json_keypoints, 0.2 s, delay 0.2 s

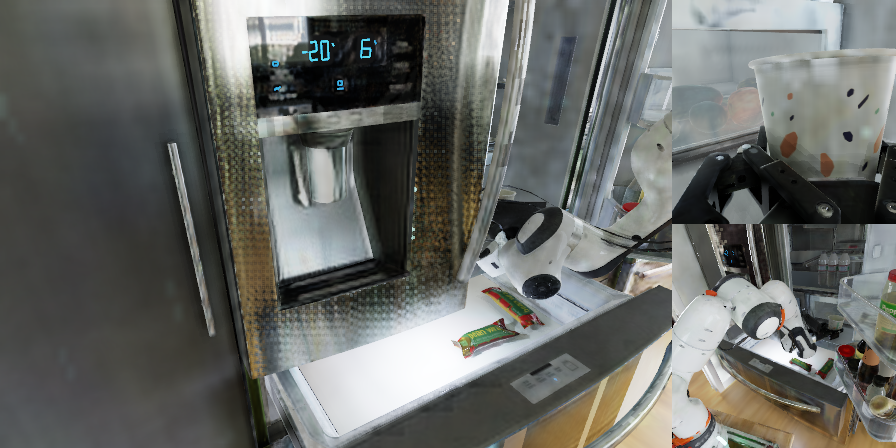R 693 -416 53, 67 -75 1, -75 -67 -1, 75. Camera 270 553 500, 66 -62 -43, -69 -72 -3
{"arm": {"points": [612.7, -326.7, 51.8, 728.0, -384.5, 53.5, 657.3, -447.7, 52.3]}}

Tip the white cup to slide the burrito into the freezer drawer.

{"arm": {"points": [601.5, -329.4, 46.2, 714.7, -391.2, 43.8, 641.7, -452.0, 43.9]}}
